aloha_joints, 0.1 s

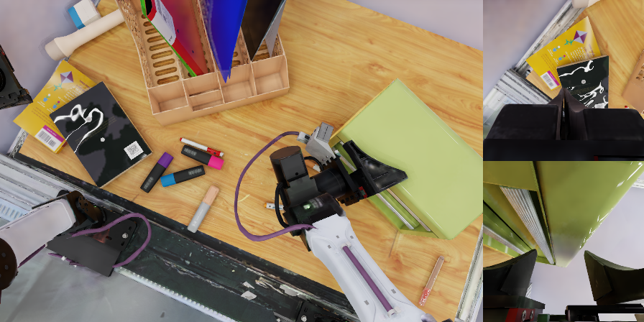R joints 45 100 52 -16 81 -31, 324 -227 155, 75 -65 -15, 17 -3 99, 87. L joints 45 72 61 -52 0 0, 192 492 153, 31 30 -90, 70 -71 0, 0. Camera 155 1 749, 15 6 -99, 40 -92 0
[0.778, 1.264, 1.056, -0.916, 0.001, -0.002, 0.00, 0.789, 1.752, 0.908, -0.285, 1.408, -0.536, 0.97]

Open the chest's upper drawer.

[0.778, 1.264, 1.056, -0.916, 0.001, -0.002, 0.00, 0.792, 1.725, 0.857, 0.114, 1.424, -0.834, 0.98]
